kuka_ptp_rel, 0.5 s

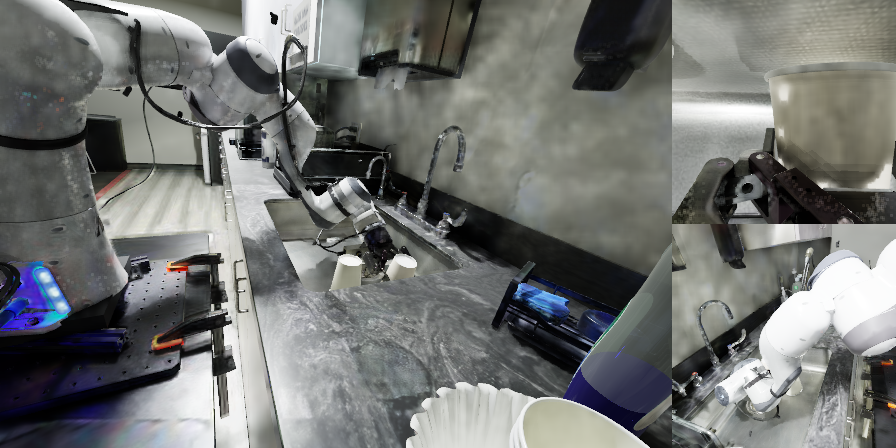R joints 44 80 -38 -75 -22 118 128, 649 -24 -97, 3 -89 -45, 100 4 -1, 76. Camera 205 -476 299, 42 82 -39, 90 -41 11

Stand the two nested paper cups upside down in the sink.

PTP_REL {A1 0.10, A2 0.22, A3 0.94, A4 1.75, A5 -0.13, A6 -1.83, A7 0.55}
GRIP(75.2)
